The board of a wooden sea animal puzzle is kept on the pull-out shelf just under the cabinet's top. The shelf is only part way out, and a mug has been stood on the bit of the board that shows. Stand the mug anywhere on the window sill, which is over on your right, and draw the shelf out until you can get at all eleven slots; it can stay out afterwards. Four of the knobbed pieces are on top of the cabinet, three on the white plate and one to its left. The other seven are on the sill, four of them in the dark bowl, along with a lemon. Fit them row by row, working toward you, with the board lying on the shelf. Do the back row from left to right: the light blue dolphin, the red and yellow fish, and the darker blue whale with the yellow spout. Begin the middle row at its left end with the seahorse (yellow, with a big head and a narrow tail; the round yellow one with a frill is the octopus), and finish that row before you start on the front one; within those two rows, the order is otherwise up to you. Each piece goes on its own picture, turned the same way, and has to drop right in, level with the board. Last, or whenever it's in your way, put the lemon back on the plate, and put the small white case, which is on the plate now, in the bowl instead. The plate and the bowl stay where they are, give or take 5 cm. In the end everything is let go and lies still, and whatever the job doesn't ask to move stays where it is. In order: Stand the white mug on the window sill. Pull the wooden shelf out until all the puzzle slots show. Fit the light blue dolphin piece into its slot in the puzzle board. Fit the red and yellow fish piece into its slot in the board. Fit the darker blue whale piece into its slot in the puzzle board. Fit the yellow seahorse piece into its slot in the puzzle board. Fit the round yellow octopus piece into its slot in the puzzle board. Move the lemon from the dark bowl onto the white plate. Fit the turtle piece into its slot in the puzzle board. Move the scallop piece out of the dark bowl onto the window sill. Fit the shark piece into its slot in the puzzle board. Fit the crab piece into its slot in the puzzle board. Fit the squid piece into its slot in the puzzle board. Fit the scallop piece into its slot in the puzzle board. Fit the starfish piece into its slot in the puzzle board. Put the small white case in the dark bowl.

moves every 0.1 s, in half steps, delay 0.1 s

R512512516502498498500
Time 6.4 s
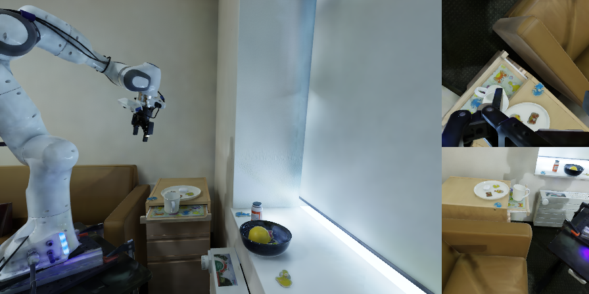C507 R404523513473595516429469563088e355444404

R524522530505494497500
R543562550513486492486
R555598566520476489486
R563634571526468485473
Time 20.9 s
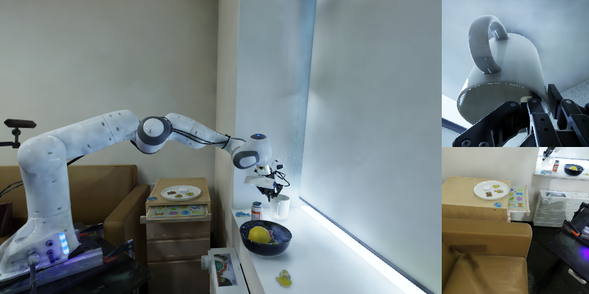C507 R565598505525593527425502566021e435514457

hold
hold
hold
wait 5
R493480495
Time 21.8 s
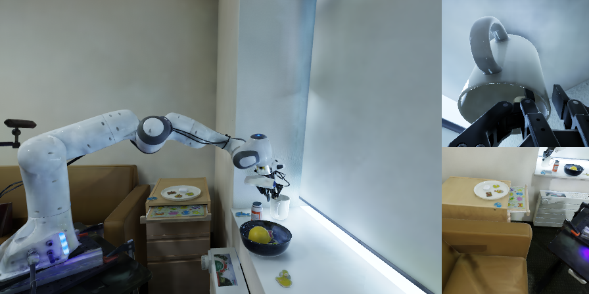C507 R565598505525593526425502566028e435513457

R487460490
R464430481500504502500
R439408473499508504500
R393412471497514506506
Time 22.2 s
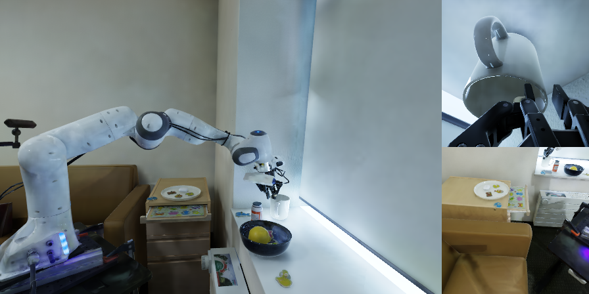C507 R563591503524593526426501567028e432504459

R355426470497520508506
R322454475497528510510
R294488471496534516505
R281538478493540519511
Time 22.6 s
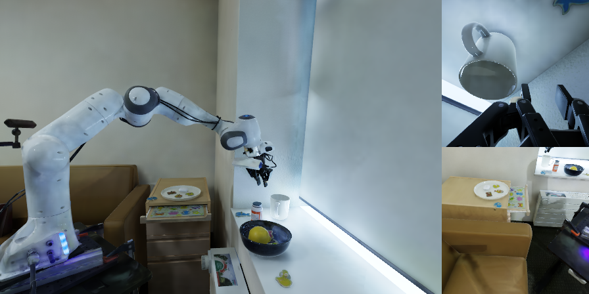C507 R546575505526593525433499575040e419483463

R286566488489542519506
R313574521490542513509
R343566553491542509505
R373564573491540505500
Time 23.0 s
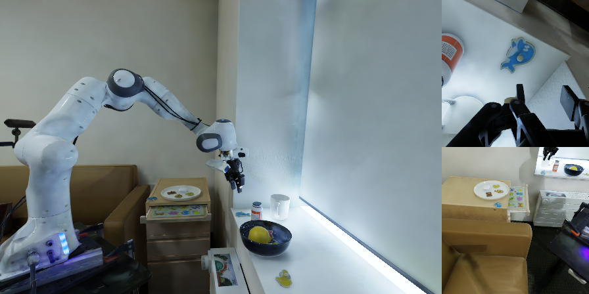C507 R515588508518597516451494587049e404471468

R396568582492540501500
R415574589490540499500
R429582593490538497500
R442588595489536494500
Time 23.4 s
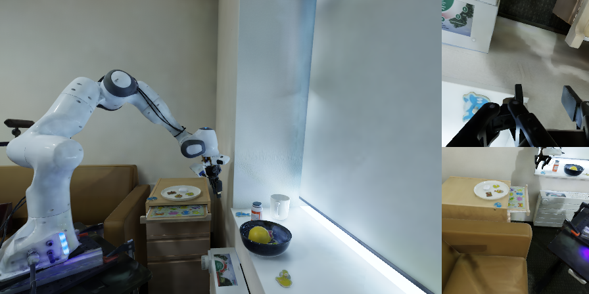C507 R496597520514598511468494595049e395471474

R451592594489532492500
R468586586491526491500
R483578582493520491500
R510568562495512489500
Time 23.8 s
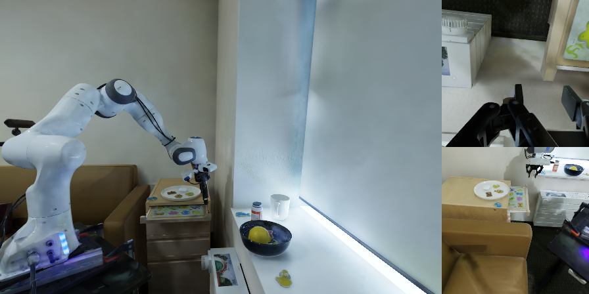C507 R481610532513599504484498599049e389478484

R528560544497508490500
R538542532499504490500
R539528528501502492500
R536516529503500492500
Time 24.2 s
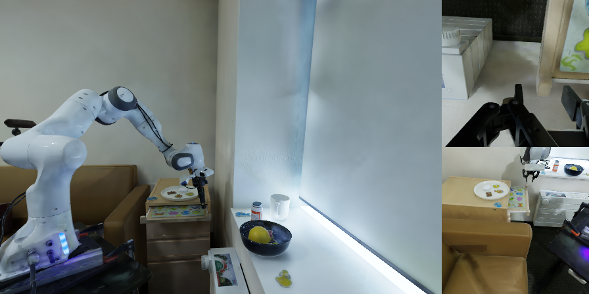C507 R479617535514599500488501599049e388484488

R534508529505500493500
R532508529505500495500
R530508528505500495500
R525510526503500494500
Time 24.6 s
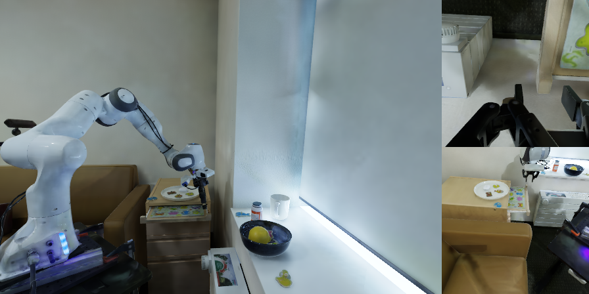C507 R481618535515599501489501599049e388485489

R517508521
R508506513
R503502506
hold
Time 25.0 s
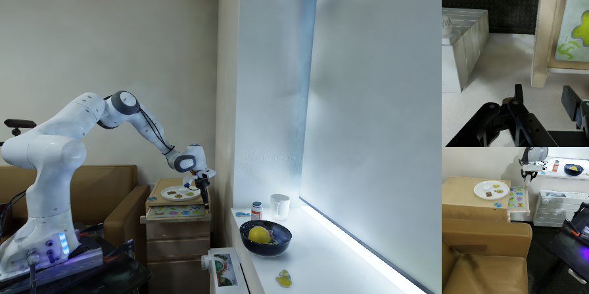C507 R484619538518598502489500599049e389488490

R498496498
R498494498
R496496497
R496496497
R496496497
R496496497
R496496497
R496496497
R496496497
R496496497
R496496497
R497496495
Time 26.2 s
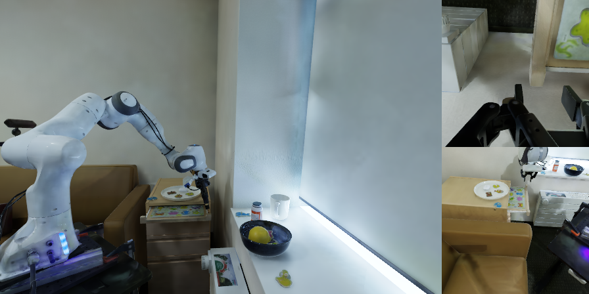C507 R484619539518598502489500599049e390488490

R497498495
R497500495
R497500495
hold
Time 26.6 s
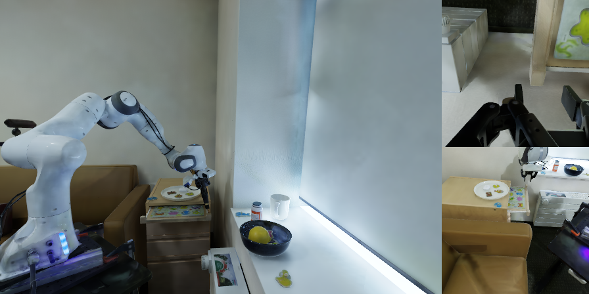C507 R484619538518598502489500599049e389488490

hold
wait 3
R501524504
R505548509
R511568510
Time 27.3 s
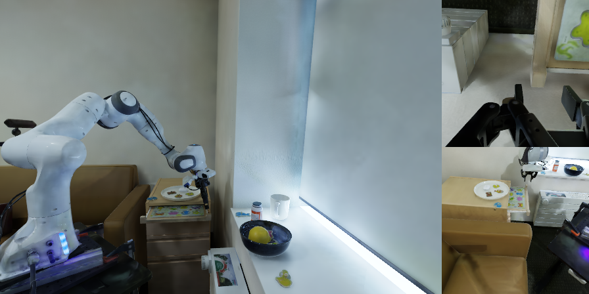C507 R483619538517599502489500599049e390488490

R521580509
R529572510
R531560512
R528544514
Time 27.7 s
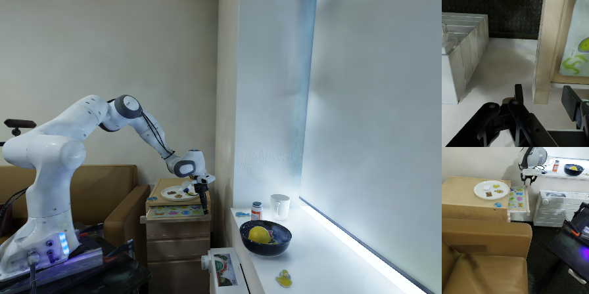C507 R482627537516599501489501599049e392492491

R526532518
R522524517
R520522515
R518520513
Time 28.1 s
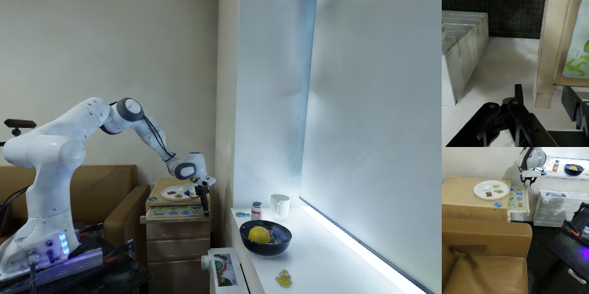C507 R483630538516599501488501599049e393495492

R518520513
R519520511504500499460
R519520511504500499460
R517518508502500498460
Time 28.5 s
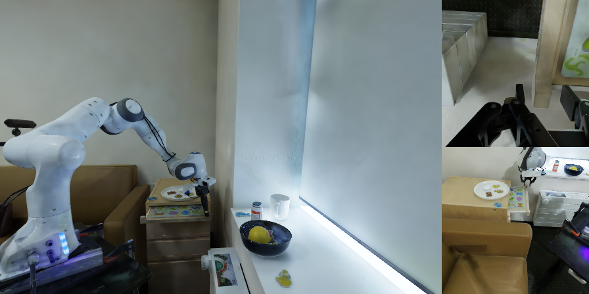C507 R484630539516599501489500599042e393495492

R513514506500498498463
R507508505500498498472
R502502502500498500480
R500498500500498500480
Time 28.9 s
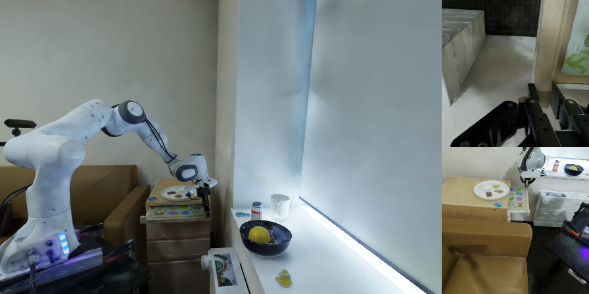C507 R485632539517599502489500599020e395497492

R500498500500498500480
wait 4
R502498488
R503498476
R507498448
R509498420
R514498383
R516498353
R519498333
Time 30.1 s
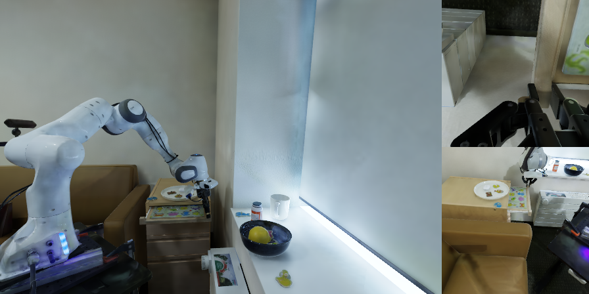C507 R486632534516599504488498599021e396495490

R520498325
R520498325
R520496327
R518496341497502495490
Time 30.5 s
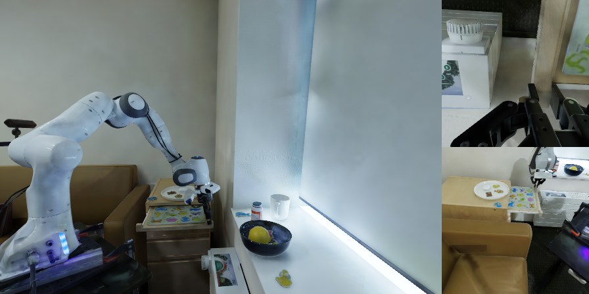C507 R488632515515599504488498599021e402488484

R518496353497502495490
R515496379497500495490
R511496403
R509496433
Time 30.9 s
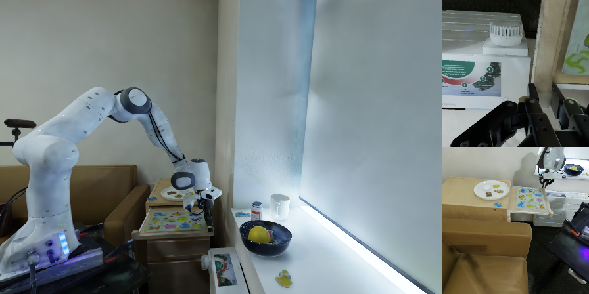C507 R490632498515599504488498599021e407484477

R506496454
R506496471
R505496477
R505496477
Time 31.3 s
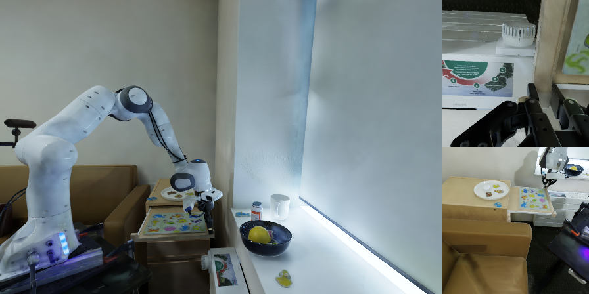C507 R490632494515599504488498599021e409483475

R505496477
R505496477
R505496477
R502496488
R498496500
R498496500497500495533
R498496500497500495533
R498496500497500495532
R494498499496500497525
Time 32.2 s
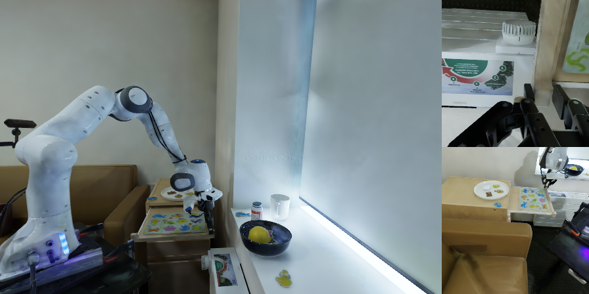C507 R491632494517599504488498599037e409483475

R494498497496502499516
R495496495496502499507
R495496493
R495496493
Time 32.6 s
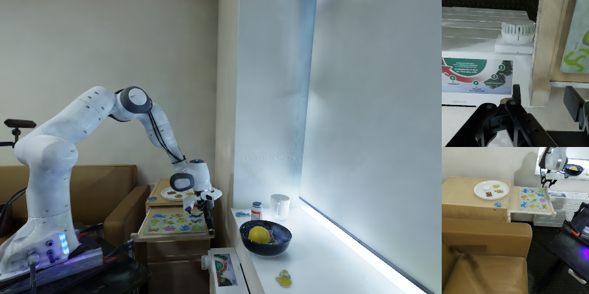C507 R491632495518598503488499599053e408483476

R495498493
R495498493
R495498495
R494498497
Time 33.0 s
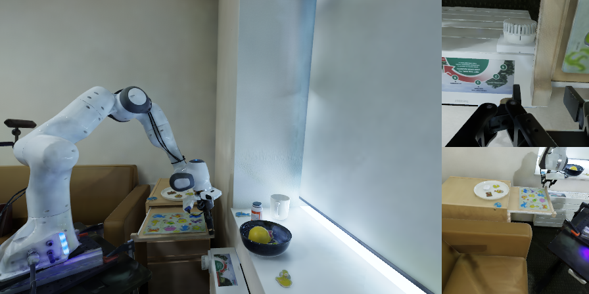C507 R490632494518598502489500599053e407483477

R496498499
R492478501
R490458501
R511424508499478504493
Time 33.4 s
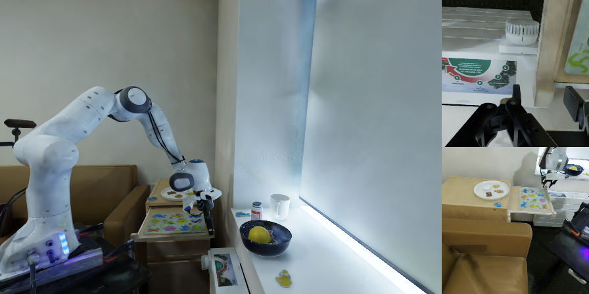C507 R490631494518598501488501599053e407482477

R528398516495458509493
R561382523492428513484
R589376528490408517489
R609382531491394519487
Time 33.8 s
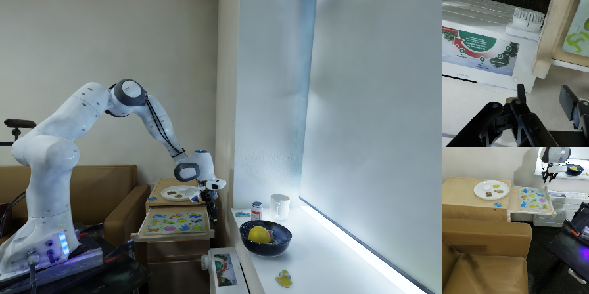C507 R495619495515599499467506594040e405477474

R621392533493388519495
R629408534496390518500
R630420540498392518500
R623462543500410514500
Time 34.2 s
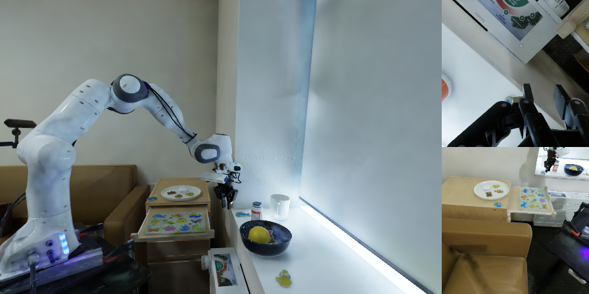C507 R511601498506600499423505563031e411475466

R617500544500424512500
R586542538501448508500
R558564532501466506500
R535556527503480505500
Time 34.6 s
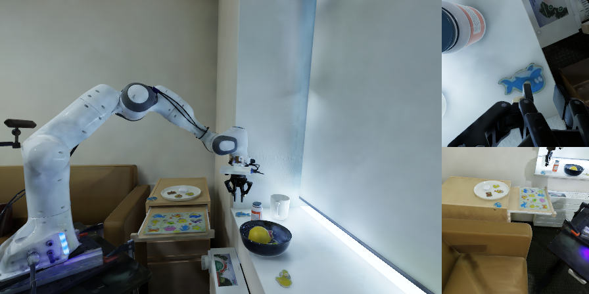C507 R524597500500600498406501534031e420483463

R523534525504486503500
R517512523506490501500
R515498520506492501500
R514496516506492501500
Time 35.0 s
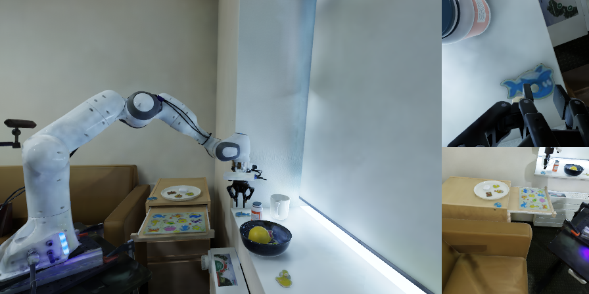C507 R526603502500600497405501530031e423489464

R512498514506494503500
R511502512506494503500
R507504507
R503506505
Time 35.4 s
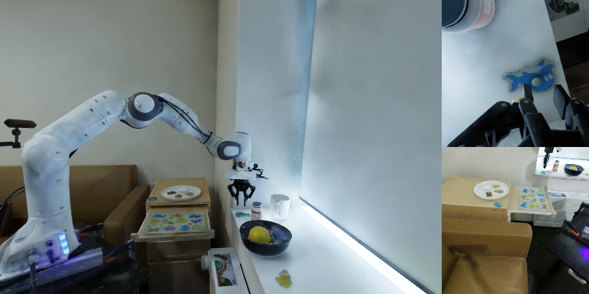C507 R528602503499600500404499527031e424490464

R499504504
R497502506
R497500504
R498498502
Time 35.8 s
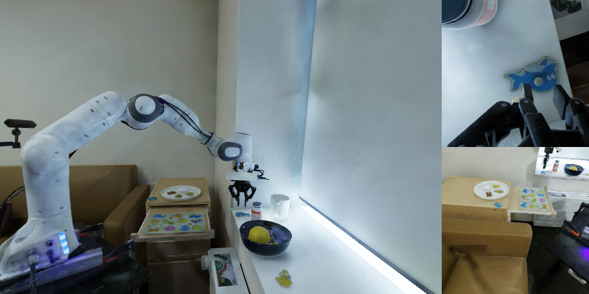C507 R528603504499600500404499526031e425491463

hold
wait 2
R496506499500502498500
R496516499
R496526499501502496500
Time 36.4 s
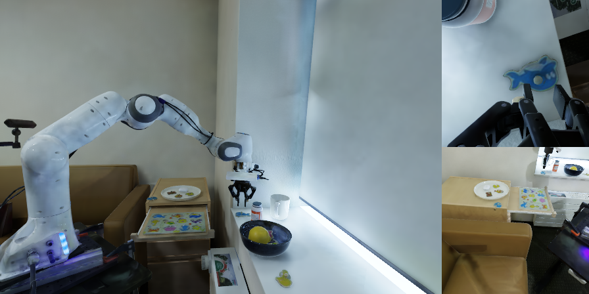C507 R528603504499600500404499527031e425492463

R496536499
R498538500501500494500
R500536500501500494500
R500530502501500494500
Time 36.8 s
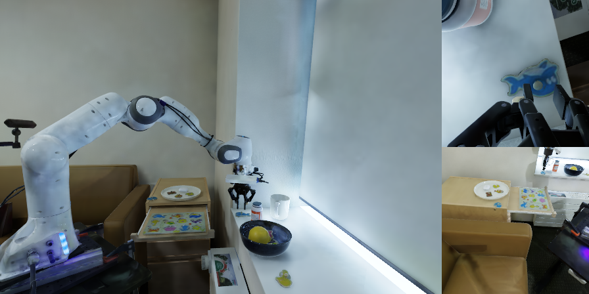C507 R527608504499600500404499527031e426493464

R502526502
R502520502
R502516502
R502512502
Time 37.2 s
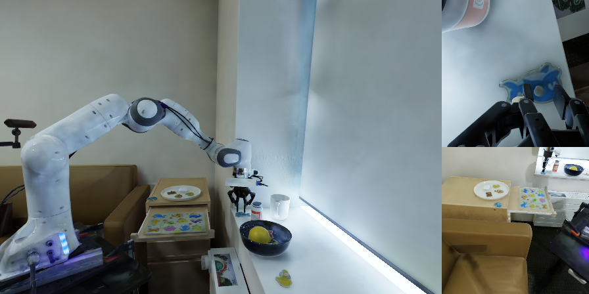C507 R527611504499600500404499527031e426495464

R504508503
R504506503
R504506503
R504506503
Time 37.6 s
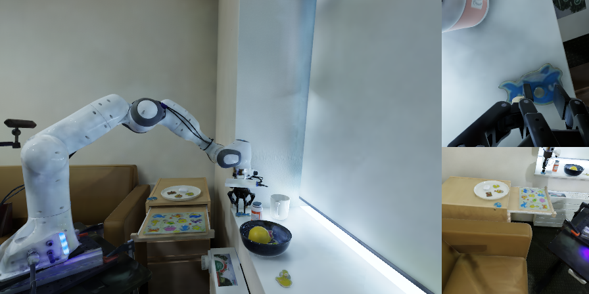C507 R527611504499600500404499527031e426495464

R500506500
R498504500500500498470
R496502499500500498470
R498498500500500500472
